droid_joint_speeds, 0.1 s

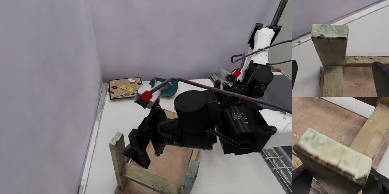R joints 60 93 63 6 55 19, 329 3 208, 97 5 -22, 5 -100 1, 50. L joints -7 119 117 -18 19 6, 597 182 283, 84 -44 -32, -46 -89 2, 85. Camera 583 472 644, -5 -79 -61, -100 6 0

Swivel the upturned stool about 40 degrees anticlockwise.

[0.01, 0.01, 0.02, -0.02, 0.00, 0.01, 0.90, 0.00, 0.00, 0.00, 0.00, 0.00, 0.00, 0.00]
